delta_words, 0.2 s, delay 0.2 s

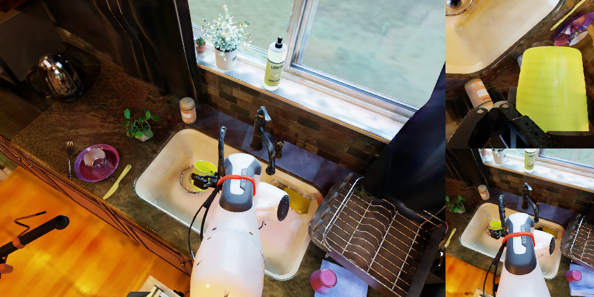R -68 860 455, -65 53 55, -76 -51 -41, 70. Camera 1074, 0 84 55, 100 0 0

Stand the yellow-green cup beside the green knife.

R left 121 down 55 away 72 tipaway 15 ccw 13 tipright 6 close 40
